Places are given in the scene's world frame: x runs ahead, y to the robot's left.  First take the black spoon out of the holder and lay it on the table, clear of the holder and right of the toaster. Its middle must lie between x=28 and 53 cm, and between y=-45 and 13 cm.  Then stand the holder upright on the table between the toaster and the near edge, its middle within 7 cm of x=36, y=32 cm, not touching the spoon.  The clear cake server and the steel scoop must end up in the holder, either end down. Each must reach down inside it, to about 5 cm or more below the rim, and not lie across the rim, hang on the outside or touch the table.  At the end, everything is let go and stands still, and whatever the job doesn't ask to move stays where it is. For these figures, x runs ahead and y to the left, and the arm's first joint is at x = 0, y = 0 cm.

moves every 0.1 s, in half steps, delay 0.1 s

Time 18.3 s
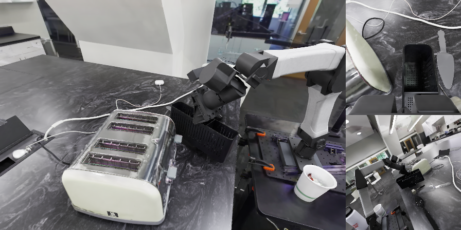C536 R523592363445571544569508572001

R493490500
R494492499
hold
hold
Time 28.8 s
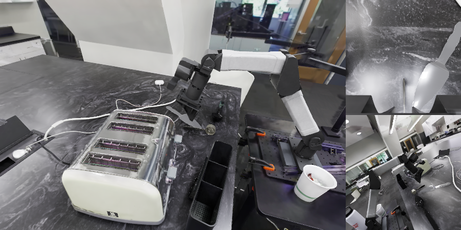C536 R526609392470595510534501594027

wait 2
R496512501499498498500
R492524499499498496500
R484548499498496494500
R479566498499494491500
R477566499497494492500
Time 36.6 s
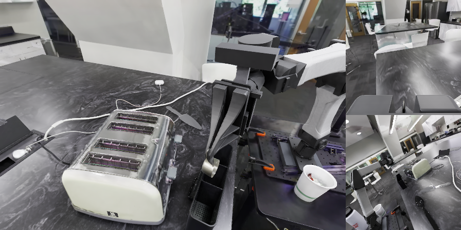C536 R520555291446508416416503555003

R517582448498478504500
R511604475503488493500
R509610489505494489500
R511608495505496489500
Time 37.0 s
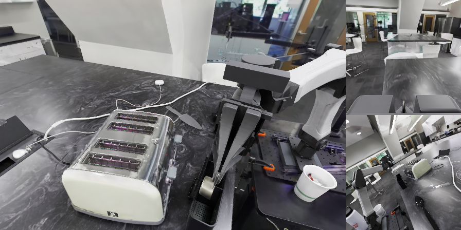C536 R521561286452503412412499548003

R510606497504498492500
R510612500506498491500
R510620503505498489500
R508624504505498489500
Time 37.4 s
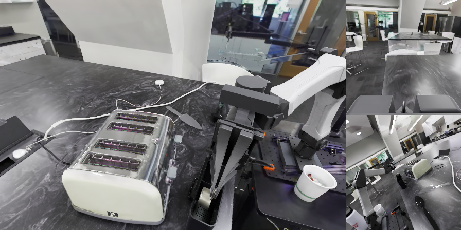C536 R521574286453502412412499547003

R510626507505500489500
R509612509505500489500
R509598509505500489500
R507568507503500490500
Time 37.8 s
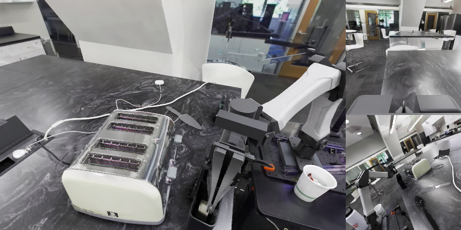C536 R522586286454503411411500546003

R507548507504500492500
R507536507503500493500
R507534507503500493500
R507534507503500493500
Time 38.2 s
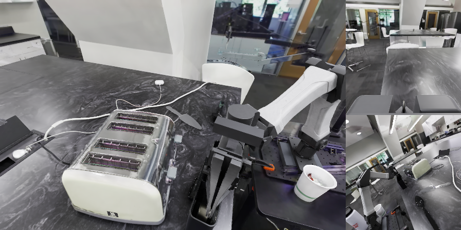C536 R522589286454504411411500546003

R506534508503500493500
R505530507503502493500
R501522504
R498510504
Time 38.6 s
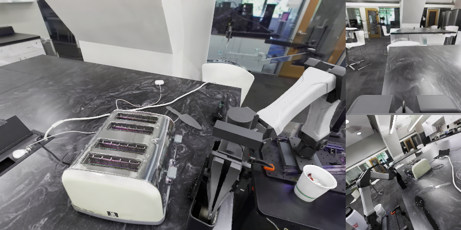C536 R523592286455506411411502545003

R498504504
R498500504
R497500502
R497498502
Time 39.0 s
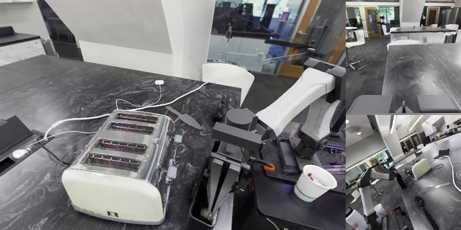C536 R523593286455507411411502546003

hold
R497498502
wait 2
R500498500500500500524
R500498500500500500524
R499498498500500500516
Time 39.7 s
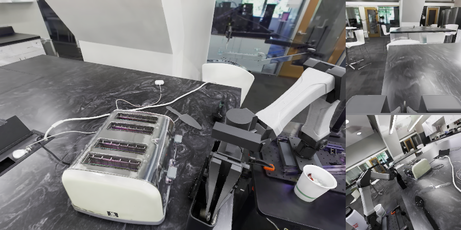C536 R523593287454507411411503546020

hold
hold
hold
hold
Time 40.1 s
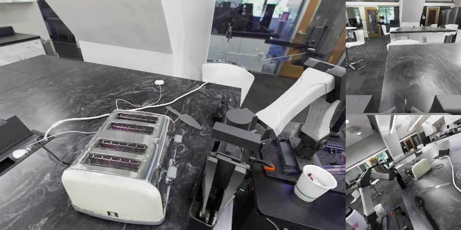C536 R523594287454507411411503546026

hold
R502484506500500503500
R505472511499502506500
R512452524497504510500
R517430534496506512500
R520424559496514508521
R519426575498522504521
R514454606500538490509
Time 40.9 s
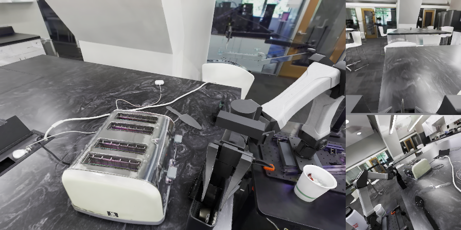C536 R525587293450505413413501550043

R508480629501550477500
R501502649502560469500
R496508660502568464500
R494512664502572462500
